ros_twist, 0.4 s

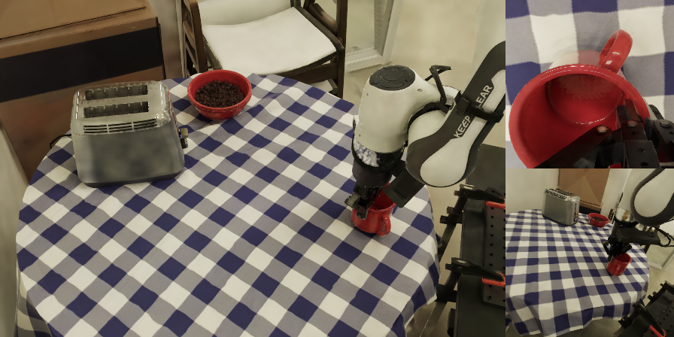R 399 34 68, -1 -1 -100, 44 90 -1, 4. Camera 406 779 933, 20 -66 -72, -96 -30 0

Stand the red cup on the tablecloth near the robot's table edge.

twist: {linear: {x: -0.001, y: -0.001, z: -0.005}, angular: {x: 0.00, y: 0.01, z: 0.01}}
gripper: {position: 0.037}
